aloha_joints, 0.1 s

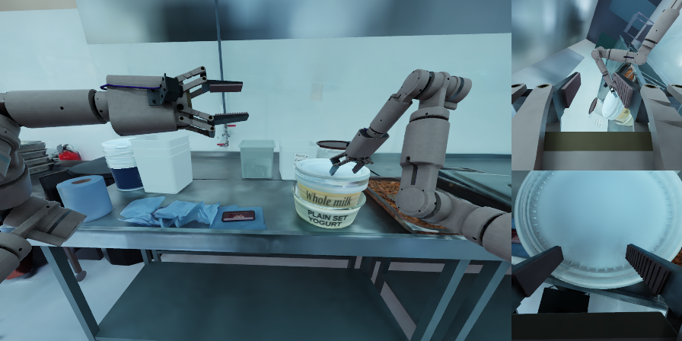R joints -5 84 118 -74 -15 123 -23, 647 -313 229, 54 10 -84, 19 -98 0, 81. L joints -11 67 -52 -111 -61 56 16, 378 32 466, 30 -95 4, -43 -18 -88, 50. Torso joints 0. Base. Head 0 19. Camera 44 1 452, 94 1 -33, 0 -100 -1
[-0.195, 1.167, -0.916, -1.946, -1.061, 0.979, 0.287, 0.61, -0.083, 1.469, 2.064, -1.286, -0.255, 2.139, -0.402, 1.00, 0.000, 0.000, 0.000, 0.000, 0.000, 0.330]

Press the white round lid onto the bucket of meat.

[-0.195, 1.167, -0.916, -1.946, -1.061, 0.979, 0.287, 0.61, -0.104, 1.468, 2.067, -1.278, -0.251, 2.135, -0.409, 1.00, 0.000, 0.000, 0.000, 0.000, 0.000, 0.331]
